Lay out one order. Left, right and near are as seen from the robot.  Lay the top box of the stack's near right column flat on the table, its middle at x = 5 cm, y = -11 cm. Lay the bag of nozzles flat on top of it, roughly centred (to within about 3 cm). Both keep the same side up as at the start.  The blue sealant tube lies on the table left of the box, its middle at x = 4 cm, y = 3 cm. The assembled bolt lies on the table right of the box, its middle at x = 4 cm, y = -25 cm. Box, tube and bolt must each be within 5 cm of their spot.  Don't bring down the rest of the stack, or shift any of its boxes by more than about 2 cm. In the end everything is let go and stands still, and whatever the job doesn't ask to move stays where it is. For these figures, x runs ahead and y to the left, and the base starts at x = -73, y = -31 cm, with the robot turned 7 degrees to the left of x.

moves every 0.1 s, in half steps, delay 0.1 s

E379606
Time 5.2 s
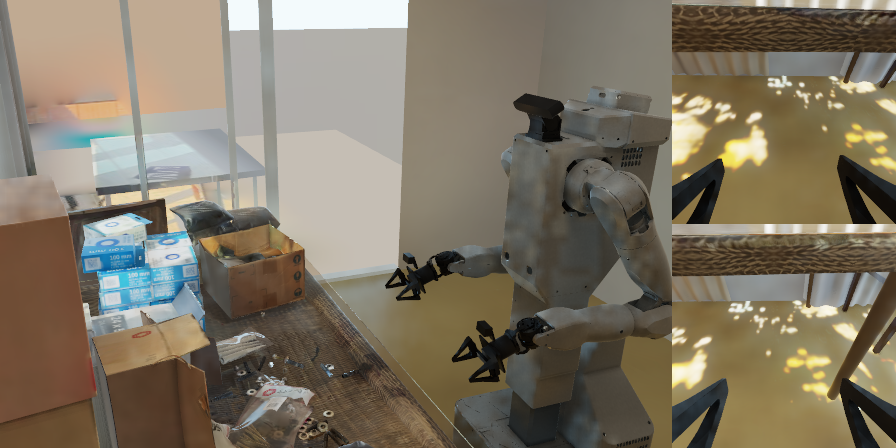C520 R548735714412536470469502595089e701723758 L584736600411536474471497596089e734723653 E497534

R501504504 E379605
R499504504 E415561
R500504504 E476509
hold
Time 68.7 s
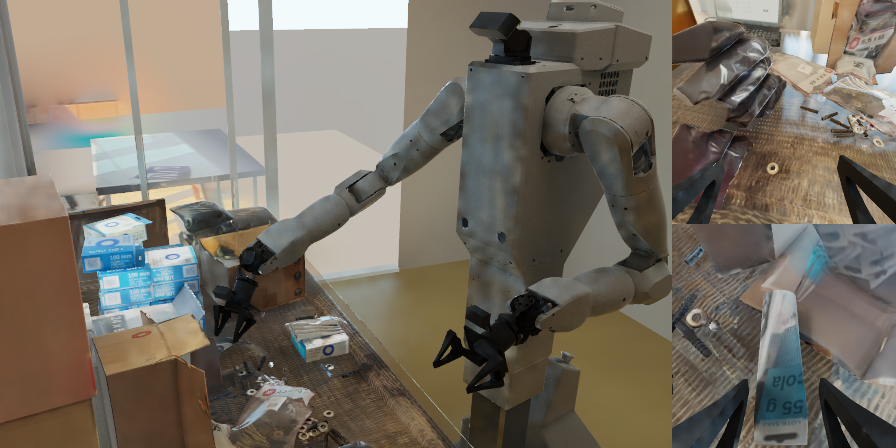C520 R427711599469574441412500547056e527644698 L554674500420536451447497585089e684663591 E476552

R488520484
R493522493
R499514496500500498495
R500504498500498498495
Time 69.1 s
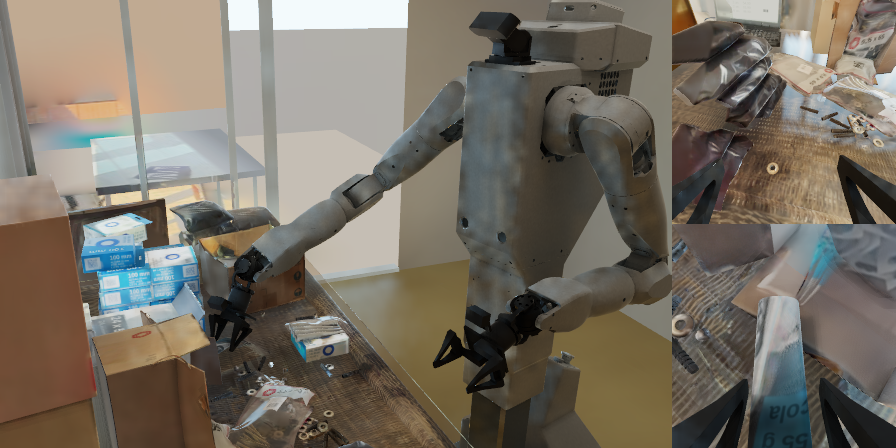C520 R426716596470576443412500547056e525645692 L554674500420536451447497585089e684663591 E476552

R500496500500498500490
R496492499500500502490
R496494501500500500490
R498496502500500500490
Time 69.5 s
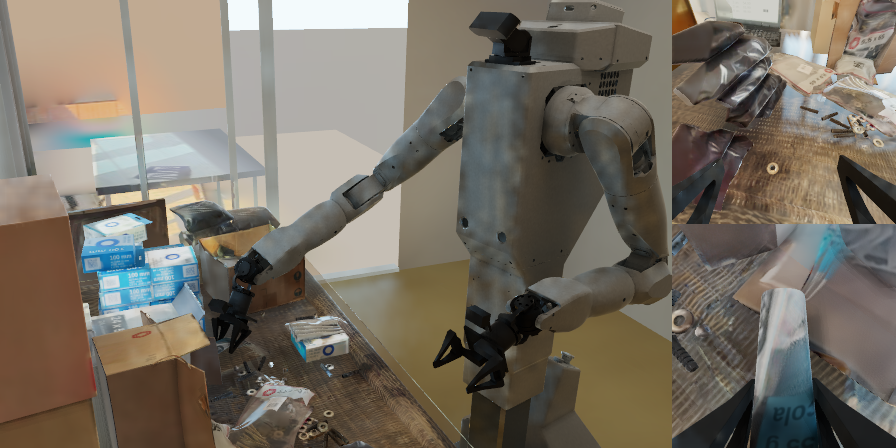C520 R426717596471577443411501546041e525645691 L554674500420536451447497585089e684663591 E476552

R498494502500500500490
R500496502500500500490
R500496500500500500490
R500496500500500500495
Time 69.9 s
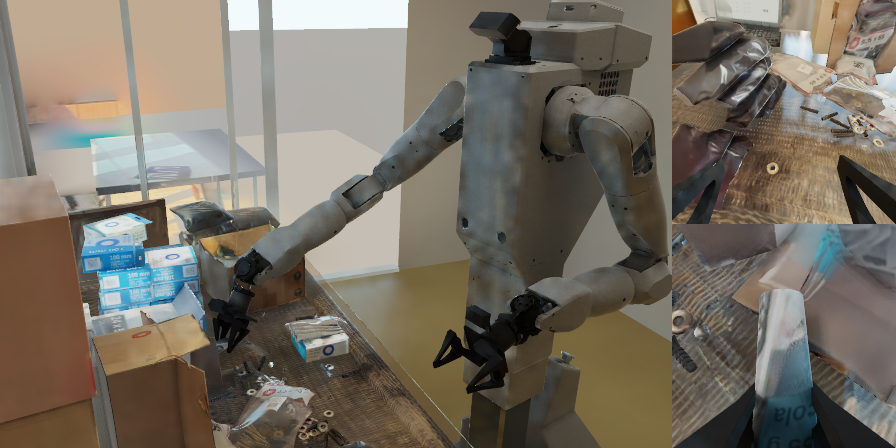C520 R426717596471577443411501546034e524645691 L554674500420536451447497585089e684663591 E476552

R500496500500500500495
R500480500500500500495
R502464500500500500505
R517440497
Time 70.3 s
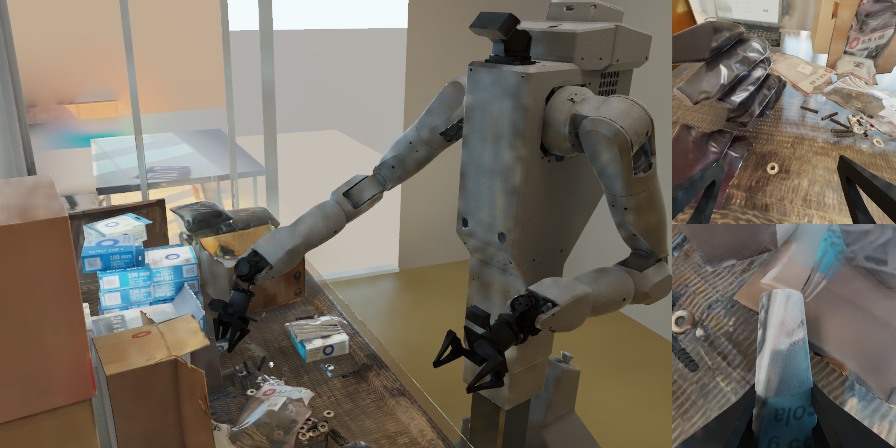C520 R427716596471577443411501546034e525645692 L554674500420536451447497585089e684663591 E476552

R527422498
R527430498
R524452500
R516480504
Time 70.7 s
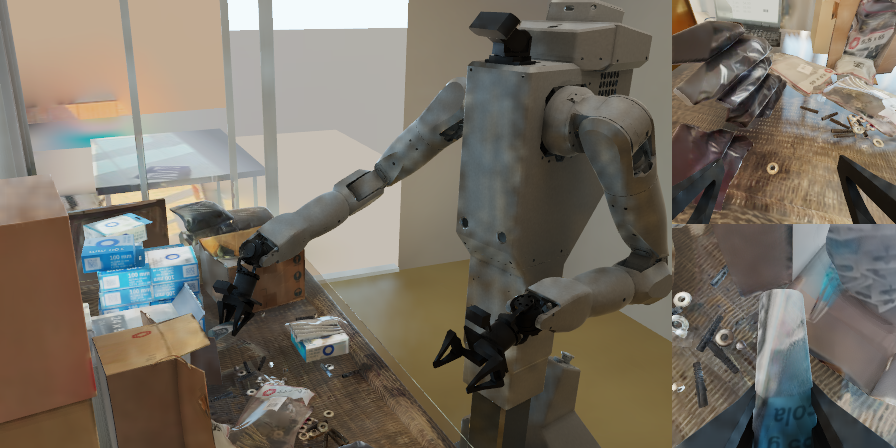C520 R430702594471576442411501546034e526643697 L554674500420536451447497585089e684663591 E476552

R507496505
hold
R500496502
R500494502
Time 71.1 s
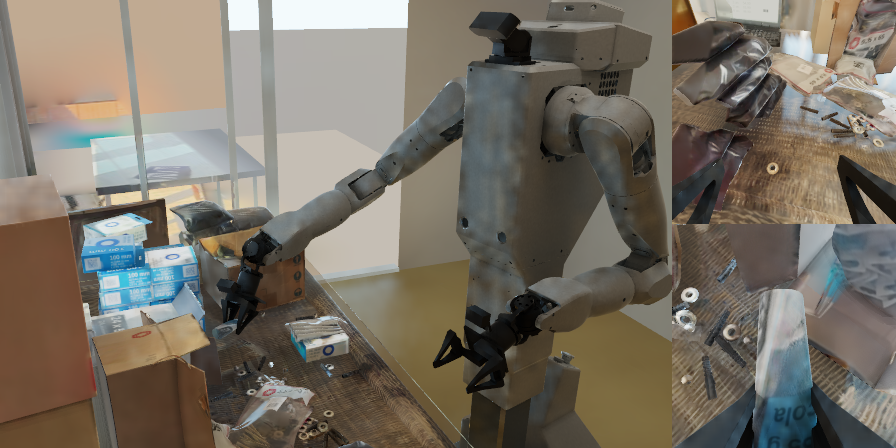C520 R433702594471577442411501546034e526643699 L554674500420536451447497585089e684663591 E476552

R498494502
R498494502
R498494502
R498494502
R500496500
R500496500
R500496500
R500496500
R511490494498494500500
R524484490494486501500
R552468476488470502500
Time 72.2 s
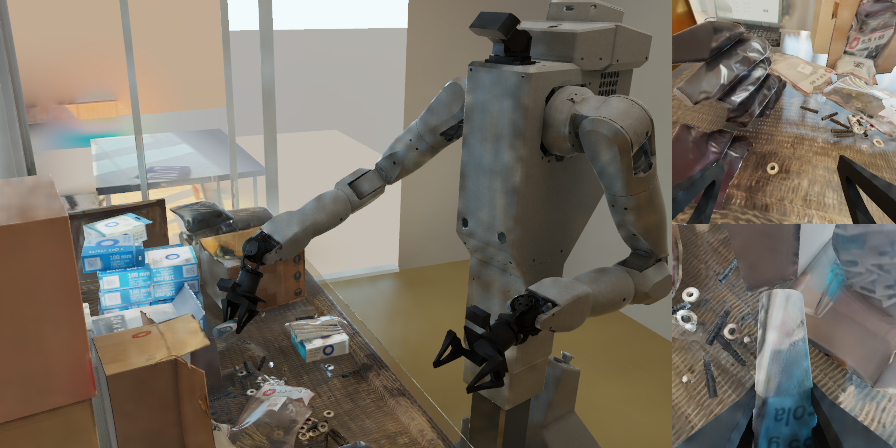C520 R433701594473576441410502544034e526642700 L554674500420536451447497585089e684663591 E476552

R574458469485458504500
R589462461485446504500
R592466455487442504500
R591474447489440504500
